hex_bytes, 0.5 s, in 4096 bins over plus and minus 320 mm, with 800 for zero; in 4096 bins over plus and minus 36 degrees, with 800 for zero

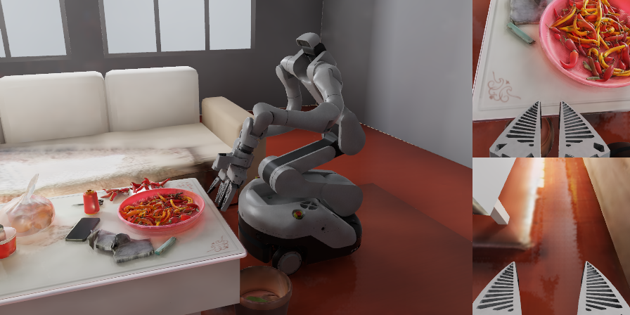R -131 1021 2151, -48 86 -18, -37 -2 93, 119. L -54 748 1494, -36 93 -10, -27 0 96, 35. Base. Camera 836, 0 34 94, 100 0 0

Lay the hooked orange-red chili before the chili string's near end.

800800800800800800020800800800800800800B4288B7AA800
